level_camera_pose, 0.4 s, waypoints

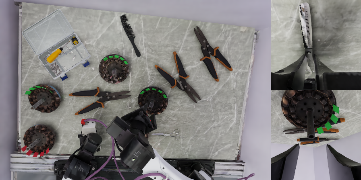R 105 650 -159, 23 94 23, -55 -7 83, 50. L -144 789 -330, 1 99 16, 100 -1 3, 14. Camera 804, 8 99 -11, 100 -8 0
R526662210523594523445493583050 L464697168501599516600499503014

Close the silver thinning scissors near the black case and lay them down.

R526662210523594523445493583051 L463693167500599516600500503000
